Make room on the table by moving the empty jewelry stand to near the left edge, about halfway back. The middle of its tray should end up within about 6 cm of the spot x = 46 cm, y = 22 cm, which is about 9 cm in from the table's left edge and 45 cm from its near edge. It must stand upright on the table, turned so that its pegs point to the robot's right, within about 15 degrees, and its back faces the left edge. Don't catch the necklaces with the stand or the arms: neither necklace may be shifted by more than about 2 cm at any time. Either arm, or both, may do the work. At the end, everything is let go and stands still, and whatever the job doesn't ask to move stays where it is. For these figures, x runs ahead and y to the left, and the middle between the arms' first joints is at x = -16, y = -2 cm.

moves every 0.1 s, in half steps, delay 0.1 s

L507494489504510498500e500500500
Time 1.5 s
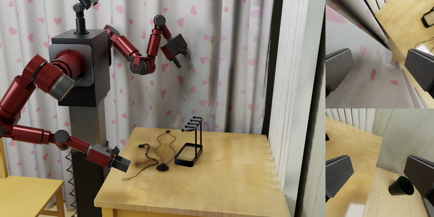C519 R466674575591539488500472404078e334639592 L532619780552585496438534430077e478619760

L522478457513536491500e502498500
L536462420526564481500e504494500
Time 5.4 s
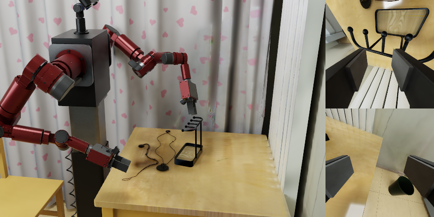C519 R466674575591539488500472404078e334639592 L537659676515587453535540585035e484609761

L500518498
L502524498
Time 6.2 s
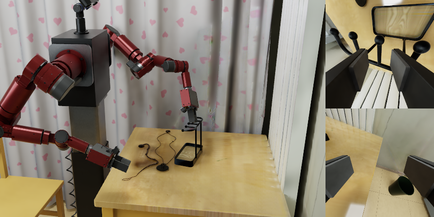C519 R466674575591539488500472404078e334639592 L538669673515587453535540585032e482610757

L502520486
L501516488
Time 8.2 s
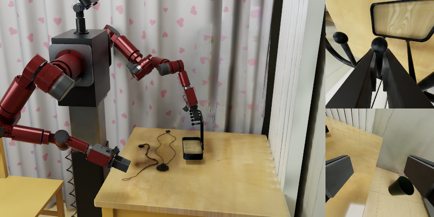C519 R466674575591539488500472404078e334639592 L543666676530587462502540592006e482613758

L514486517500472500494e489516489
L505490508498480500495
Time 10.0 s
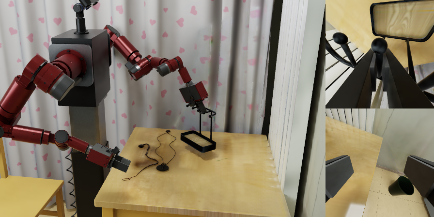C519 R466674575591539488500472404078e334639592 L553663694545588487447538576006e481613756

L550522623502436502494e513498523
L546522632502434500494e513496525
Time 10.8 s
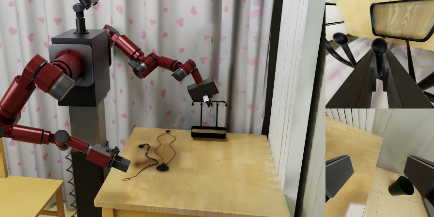C519 R466674575591539488500472404078e334639592 L567669740542587525409539513006e485611764

hold
hold
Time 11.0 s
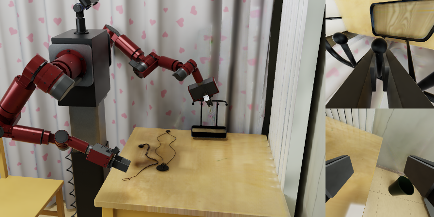C519 R466674575591539488500472404078e334639592 L567669742541587526409539511006e485611764

hold
hold
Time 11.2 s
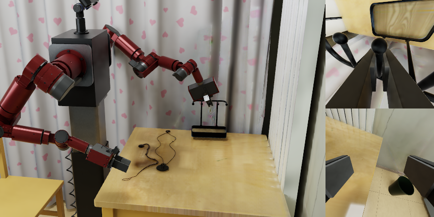C519 R466674575591539488500472404078e334639592 L567669742541587526409539511006e485611764

L500504500
L500506500
L498506500
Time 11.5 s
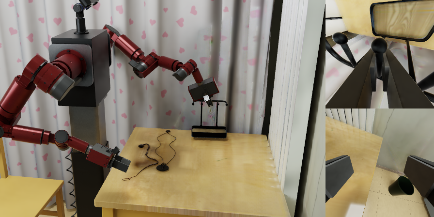C519 R466674575591539488500472404078e334639592 L568670742541587526409539511006e485611764

L498506500
L500506500
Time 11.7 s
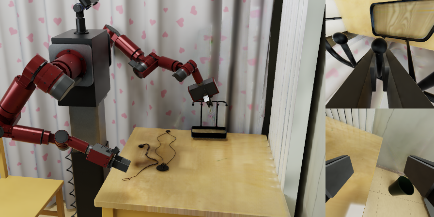C519 R466674575591539488500472404078e334639592 L567670741541587526409539511006e485611764

L500506500
L500506502
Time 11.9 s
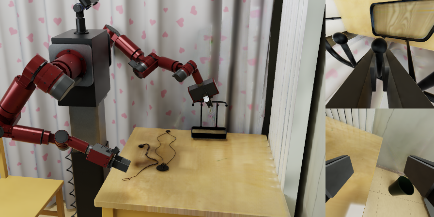C519 R466674575591539488500472404078e334639592 L567671741541587526409539511006e485612764

L500506500
L500504500
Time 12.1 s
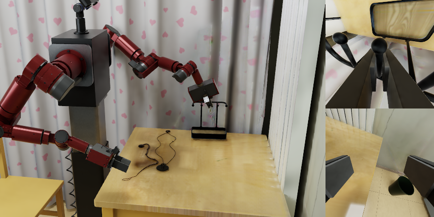C519 R466674575591539488500472404078e334639592 L567671742541587526409539511006e485612764

L500504500
L500504500
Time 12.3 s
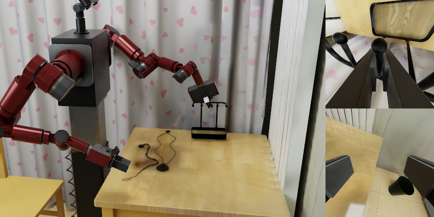C519 R466674575591539488500472404078e334639592 L567672742541587526409539511006e485612764

L500506500
L500506500
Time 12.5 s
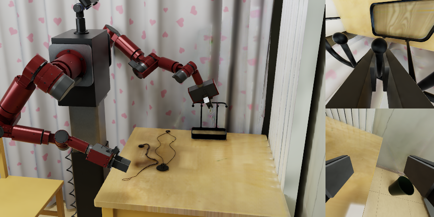C519 R466674575591539488500472404078e334639592 L567672742541587526409539511006e485612764

L498504500
hold
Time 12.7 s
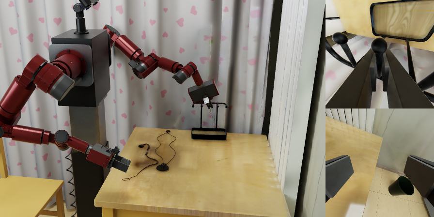C519 R466674575591539488500472404078e334639592 L567673741541587526409539511006e485612764

hold
hold
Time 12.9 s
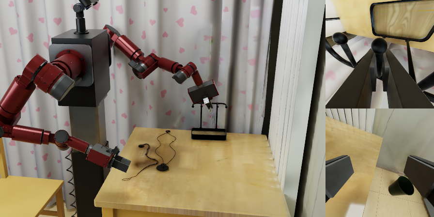C519 R466674575591539488500472404078e334639592 L567673741541587526409539511006e485612764

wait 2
L500502500500500500526
L500502500500500500526
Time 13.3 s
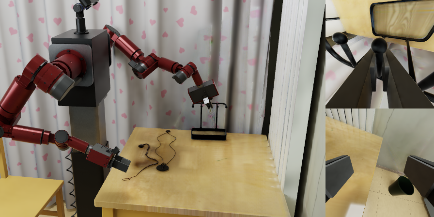C519 R466674575591539488500472404078e334639592 L567673741541587526409539511011e485612764

L500500500500500500515
hold
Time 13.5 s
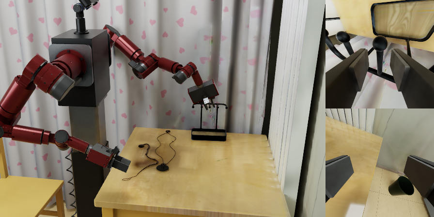C519 R466674575591539488500472404078e334639592 L567673741541587526409540511032e485612764

hold
hold
